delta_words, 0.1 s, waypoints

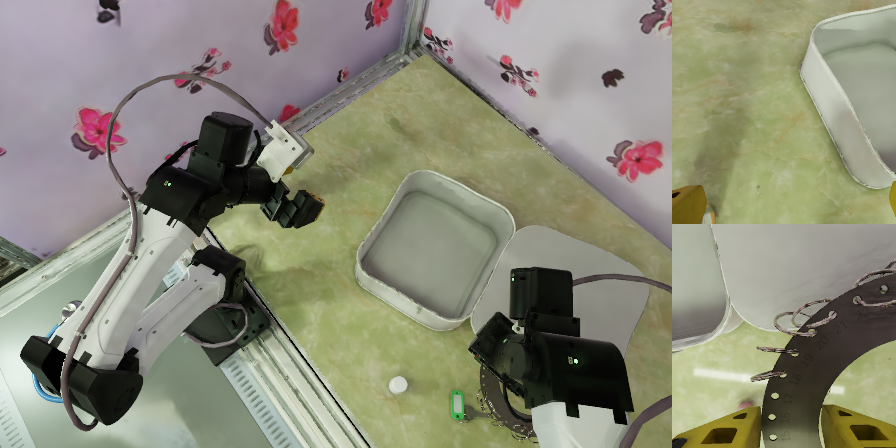R 234 647 85, 13 98 18, 73 3 -68, 28. L -60 642 362, 66 65 36, 58 -15 -80, 87. Camera 837, 0 91 41, 100 0 0

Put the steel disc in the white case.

R left 30 up 10 away 80 tipaway 7 ccw 11 tipright 1 close 4 L left 70 down 40 away 10 tipaway 2 ccw 11 tipleft 7 open 1
